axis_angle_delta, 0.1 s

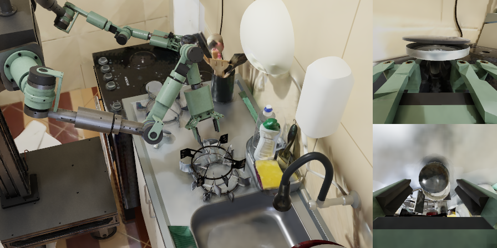R 574 -492 57, 9 -50 -86, 99 16 1, 75. L 728 261 -114, 85 -51 -10, -52 -86 -1, 19. Camera 147 -1614 1430, 20 65 -74, 96 -29 0

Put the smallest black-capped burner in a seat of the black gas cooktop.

right position: 0.0 -0.1 -0.2; rotation: -0.28 0.53 0.80 0.1; gripper: 7.5
left position: 0.0 0.0 -0.2; rotation: -0.79 0.41 -0.45 0.4; gripper: 0.0
